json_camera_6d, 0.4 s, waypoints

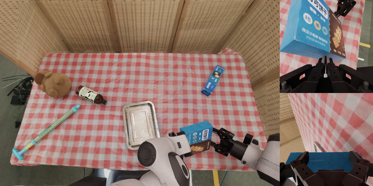R 354 216 767, -68 -31 66, 12 84 52, 85. L 193 250 722, 53 21 82, 25 89 -38, 2. Camera 884, 0 -36 -93
{"right": {"position": [0.354, 0.216, 0.767], "rotation": [0.723, -0.434, 0.538, 0.119, 0.845, 0.522], "gripper": 0.085}, "left": {"position": [0.193, 0.250, 0.722], "rotation": [0.810, -0.408, -0.420, 0.249, 0.889, -0.384], "gripper": 0.002}}

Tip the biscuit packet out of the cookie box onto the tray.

{"right": {"position": [0.322, 0.230, 0.785], "rotation": [0.693, -0.343, 0.634, 0.228, 0.939, 0.258], "gripper": 0.085}, "left": {"position": [0.229, 0.235, 0.732], "rotation": [0.766, -0.458, -0.451, 0.217, 0.845, -0.488], "gripper": 0.000}}
